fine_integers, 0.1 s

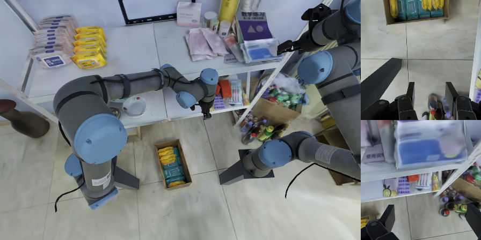R 378 -494 1180, 49 -1 -87, -1 -100 1, 87. L 263 -159 859, -6 -5 -100, 99 13 -7, 40. Camera -180 -3 1691, 45 -2 -89, -5 -100 0
37817,-49350,118001,30282,-42,7960,8716,26287,-15900,85897,-20554,-23567,1194,4042

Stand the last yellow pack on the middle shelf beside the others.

37817,-49350,118005,30282,-42,7962,8727,24916,-19699,72414,-20462,-23400,1628,3986
